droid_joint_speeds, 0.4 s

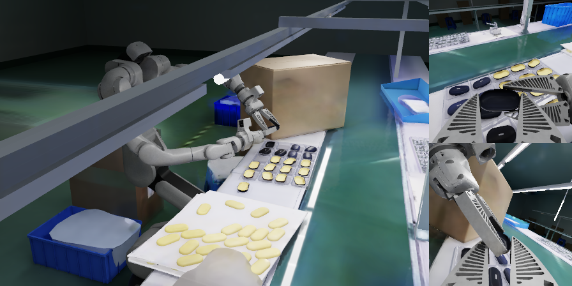R joints -71 1 -34 -81 -9 8 33, 527 308 142, 37 93 0, 88 -35 32, 45. L joints 122 69 -43 -127 -76 51 -1, 530 330 150, 74 -28 -62, -38 -92 -3, 82. Camera 971 -1660 803, -33 88 -34, 94 35 0

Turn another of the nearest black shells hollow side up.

[0.00, 0.00, 0.00, -0.01, 0.00, 0.00, 0.00, 0.43, 0.00, 0.01, 0.00, 0.00, 0.00, 0.00, 0.01, 0.39]
